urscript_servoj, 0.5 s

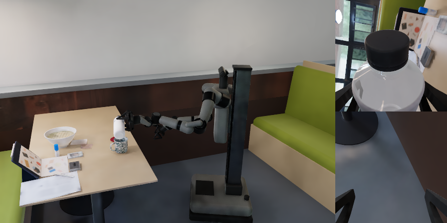R joints 7 15 -1 -97 -1 40 -1, 578 -275 -202, 72 -12 -69, 4 -98 22, 89. L joints -25 45 -7 -98 -33 37 -9, 694 458 212, 90 44 -5, 4 -20 -98, 65. Torso joints 438. Base. Camera 207 2114 910, 10 -93 -34, -99 -11 0
servoj([0.1173, 0.2609, -0.0162, -1.6921, -0.0149, 0.7057, -0.0106]) # right
rq_move(3) # right
servoj([-0.4317, 0.7935, -0.1158, -1.7129, -0.5704, 0.6519, -0.1579]) # left
rq_move(70) # left
set_torso([0.438])
set_base([0.000, 0.000, 0.0000])

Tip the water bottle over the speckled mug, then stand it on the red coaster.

rq_move(1) # right
servoj([-0.4604, 0.6339, -0.0183, -1.7360, -0.4033, 0.7026, -0.2012]) # left
rq_move(185) # left
set_base([0.000, 0.000, 0.0001])
